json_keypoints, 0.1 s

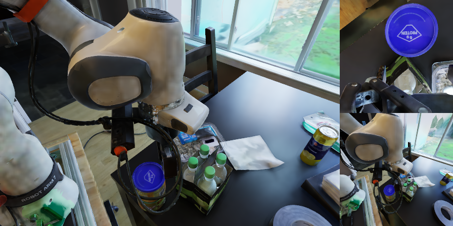R 294 -137 172, 0 0 -100, 35 94 0, 89. Camera 156 -402 593, 38 65 -66, 85 -52 -2
{"arm": {"points": [294.1, -136.9, 292.4, 274.9, -187.5, 172.4, 312.8, -85.7, 172.5]}}

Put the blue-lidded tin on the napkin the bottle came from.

{"arm": {"points": [294.3, -137.7, 286.6, 275.8, -188.7, 166.6, 313.6, -87.2, 166.5]}}
